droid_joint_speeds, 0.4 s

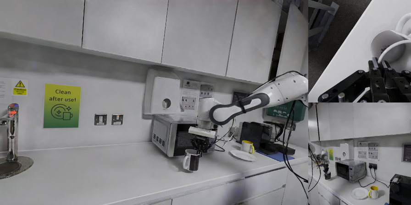R joints 2 2 28 -120 0 121 88, 469 277 121, -3 0 -100, 84 54 -2, 7. Camera -121 960 484, 86 -49 -10, -48 -87 12

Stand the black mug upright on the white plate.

[-0.08, -0.15, -0.14, -0.16, 0.06, 0.01, -0.12, 1.00]
